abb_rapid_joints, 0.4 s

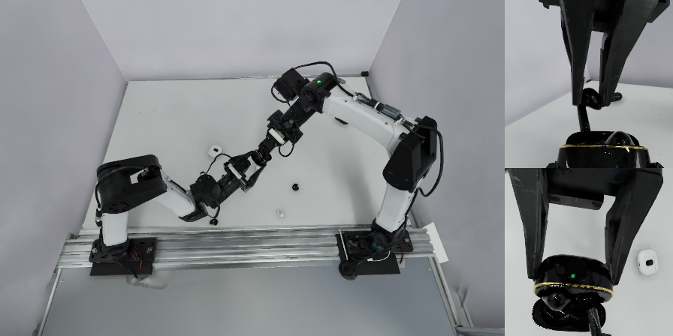R joints 42 106 100 -65 -28 -97, 256 -65 217, -11 55 -83, 62 69 37, 17. L joints -69 115 38 84 -20 15, 223 -25 176, 64 -76 11, -73 -65 -23, 54. Camera -197 -12 876, 49 0 -87, -3 -100 -2
T_ROB_R: MoveAbsJ [41.9,105.9,100.2,-65.4,-28.5,-96.7], vmax, fine, tool0;
T_ROB_R: g_MoveTo 17.2;
T_ROB_L: MoveAbsJ [-68.5,115.4,37.9,84.4,-19.5,15.0], vmax, fine, tool0;
T_ROB_L: g_MoveTo 53.9;

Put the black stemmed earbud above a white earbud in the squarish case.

T_ROB_R: MoveAbsJ [43.9,105.1,97.5,-61.8,-26.3,-93.4], vmax, fine, tool0;
T_ROB_R: g_MoveTo 3.8;
T_ROB_L: g_MoveTo 42.8;
